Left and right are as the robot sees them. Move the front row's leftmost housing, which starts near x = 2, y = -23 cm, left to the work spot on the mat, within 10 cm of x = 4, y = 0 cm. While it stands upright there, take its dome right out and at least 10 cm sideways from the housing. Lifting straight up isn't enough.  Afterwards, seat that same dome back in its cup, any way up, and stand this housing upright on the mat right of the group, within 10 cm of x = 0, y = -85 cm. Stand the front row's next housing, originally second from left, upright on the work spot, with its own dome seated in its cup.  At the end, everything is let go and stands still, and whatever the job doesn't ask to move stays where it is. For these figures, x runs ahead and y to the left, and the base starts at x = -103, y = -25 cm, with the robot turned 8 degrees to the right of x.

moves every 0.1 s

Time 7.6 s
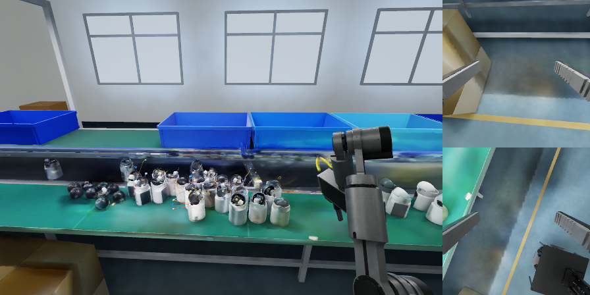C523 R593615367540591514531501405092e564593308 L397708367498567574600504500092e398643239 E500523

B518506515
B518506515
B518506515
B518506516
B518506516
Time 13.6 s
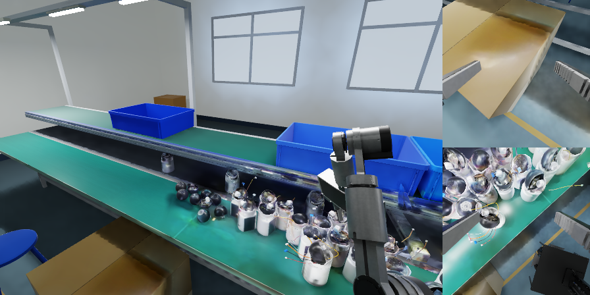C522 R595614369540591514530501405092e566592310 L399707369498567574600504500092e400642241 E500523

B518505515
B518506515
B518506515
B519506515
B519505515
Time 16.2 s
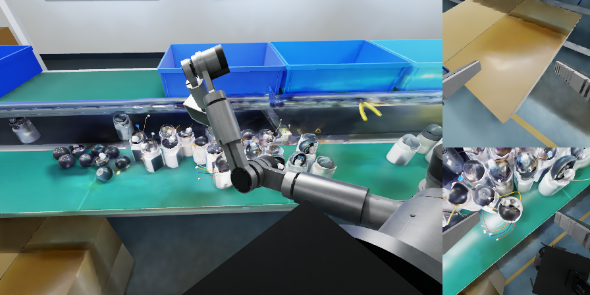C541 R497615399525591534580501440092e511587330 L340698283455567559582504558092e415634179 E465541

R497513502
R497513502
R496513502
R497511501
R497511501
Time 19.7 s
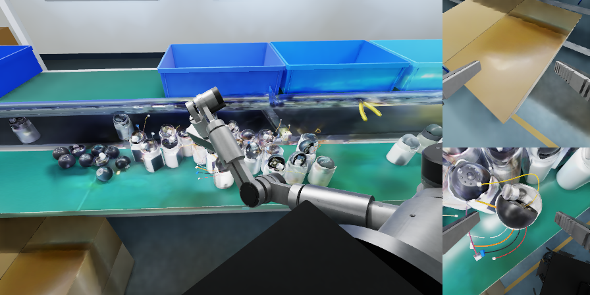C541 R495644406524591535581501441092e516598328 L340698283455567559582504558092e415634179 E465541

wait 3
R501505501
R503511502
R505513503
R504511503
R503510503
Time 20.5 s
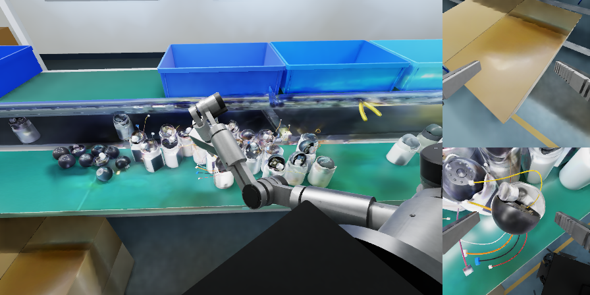C541 R497650407524591535581501441092e518600328 L340698283455567559582504558092e415634179 E465541

R503510503
R503509504
R503508504
R503507503
R502507502
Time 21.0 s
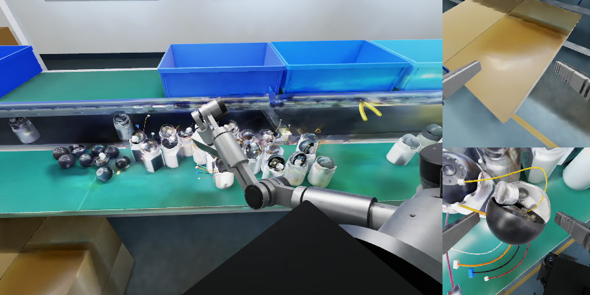C541 R498654409524591535581501441092e520601328 L340698283455567559582504558092e415634179 E465541

R502506502
R501504502
R501504502
R501504502
R501504502
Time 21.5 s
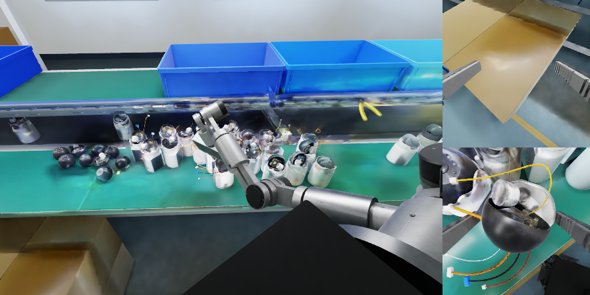C541 R499657410524591535581501441092e520601329 L340698283455567559582504558092e415634179 E465541

R501504501
R501503501
R501503501
R501503501
R501503502
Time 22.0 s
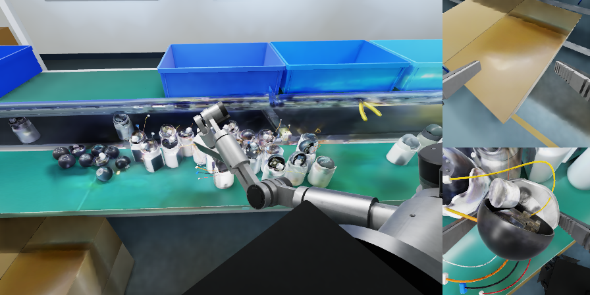C541 R499659410524591535581501441092e521602329 L340698283455567559582504558092e415634179 E465541

R501503502
R501503501
R501504501
R501504501
R502503502
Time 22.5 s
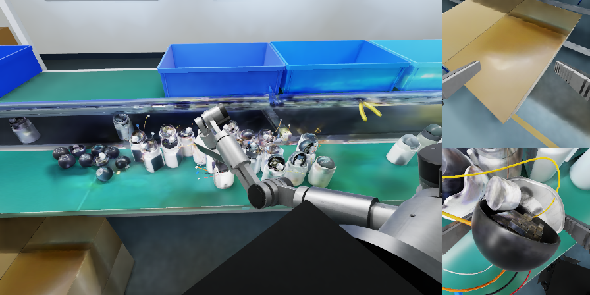C541 R500661411524591535581501441092e521602329 L340698283455567559582504558092e415634179 E465541

R501502501
hold
hold
hold
hold
R500499500500499500460
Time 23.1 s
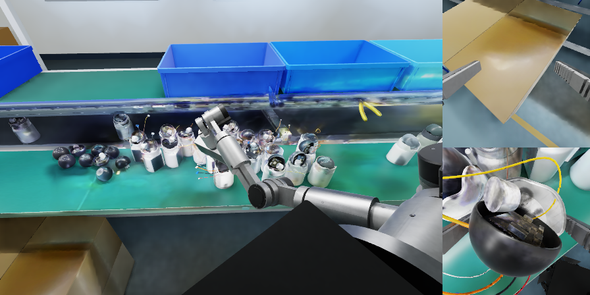C541 R500662411524591535581501441087e522602329 L340698283455567559582504558092e415634179 E465541

R500499500500499500460
R500500500499500500460
R500500500500500500460
R500499500500500500460
hold
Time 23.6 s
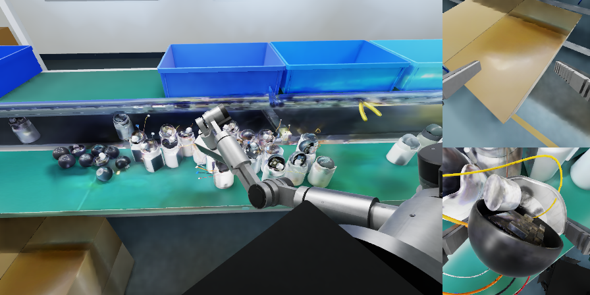C541 R500662411524591534581501441082e522603329 L340698283455567559582504558092e415634179 E465541

hold
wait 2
R496487495500494500490
R491474489500489500490
R486474483500485500490
R483478480500482500490
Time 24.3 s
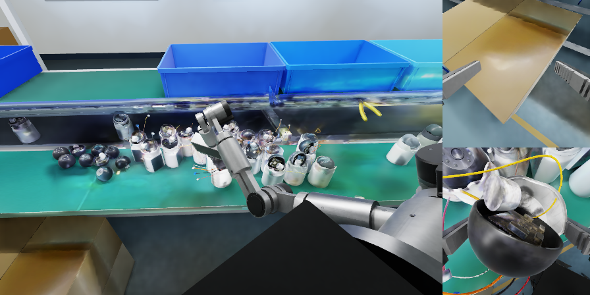C541 R496653406518591537590500457082e521605324 L340698283455567559582504558092e415634179 E465541

R482480478500481500490
R483480478500481500490
R482479478500481500490
R482479478500481501490
R490488487500489501490
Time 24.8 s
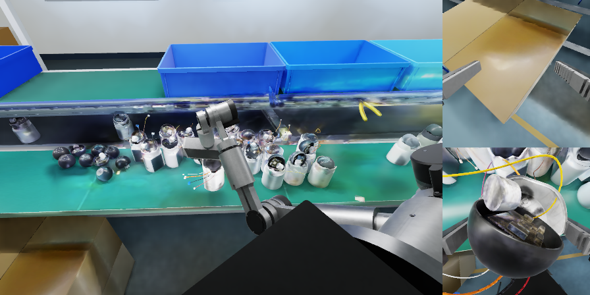C541 R487643395504591541600500490082e520609317 L340698283455567559582504558092e415634179 E465541

R498497497
hold
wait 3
R494501502501497500490e500499501
R478505507501488499490e500496506
R458509512500477498490e499492513
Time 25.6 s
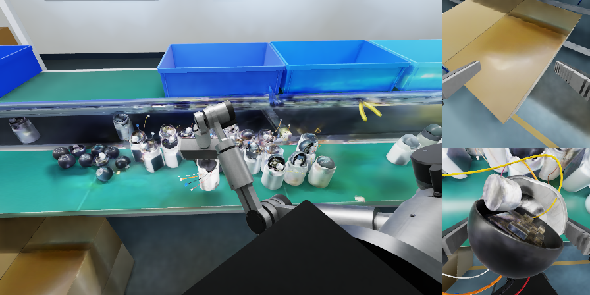C541 R480644396499591542600500504082e520608318 L340698283455567559582504558092e415634179 E465541

R445513513500470498490e499489519
R439518511500467499490e500488521
R441521507500468500490e501487521
R448520503500472501490e501487520
R459518502499477502490e501487518
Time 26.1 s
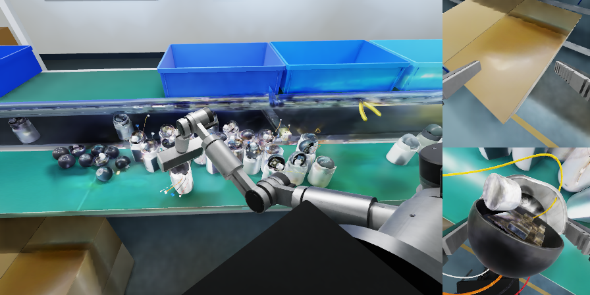C541 R451656399477591534582499558082e520602328 L340698283455567559582504558092e415634179 E465541

R471514501499483502490e501489514
R483507501499490502490e501493509
R494502500500496501490e501497503
hold
hold
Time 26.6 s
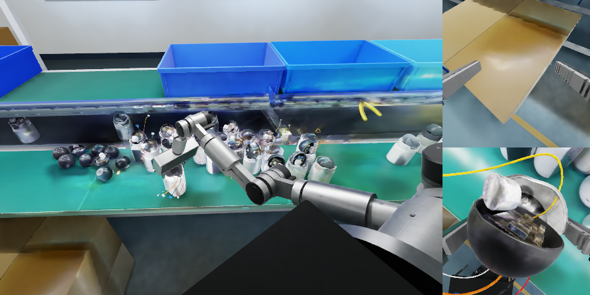C541 R445659399471591530574501568082e520600331 L340698283455567559582504558092e415634179 E465541

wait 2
R500501500
R500503500
R500504500
R500504500
R500504500
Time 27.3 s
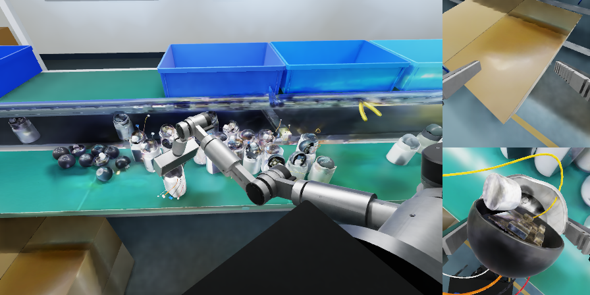C541 R445660399471591530573501568082e520600331 L340698283455567559582504558092e415634179 E465541

R500504500
R500504500
R500504500
R500504500
R500504500
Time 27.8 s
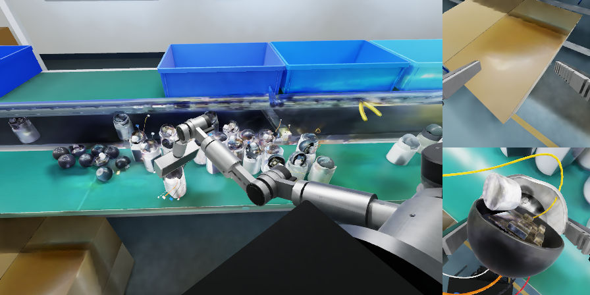C541 R445662400471591530573501568082e521600331 L340698283455567559582504558092e415634179 E465541

R500504500
R500502500
hold
hold
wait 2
R500500500500500500514
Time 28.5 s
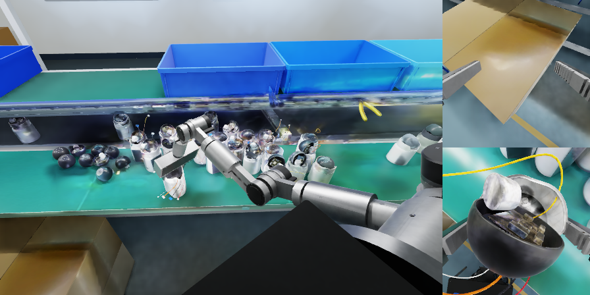C541 R444662400471591531573501568083e521600331 L340698283455567559582504558092e415634179 E465541

R500500500500500500511
R500500500500500500508
hold
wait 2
R501494498500506500500
R501488497500512500500
